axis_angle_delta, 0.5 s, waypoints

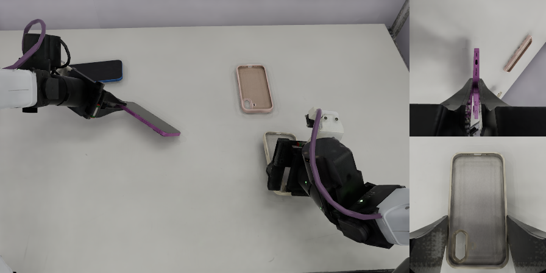R 274 -177 49, 84 11 -53, 1 -98 -19, 75. L 443 175 68, 53 -45 -72, 55 -46 70, 8. Camera -108 24 707, 58 -5 -81, -5 -100 2

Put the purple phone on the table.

right position: 2.5 -5.4 0.2; rotation: -0.65 -0.38 -0.66 16.1; gripper: 6.2
left position: -0.3 -0.1 1.2; rotation: -0.57 -0.79 -0.20 2.5; gripper: 0.0
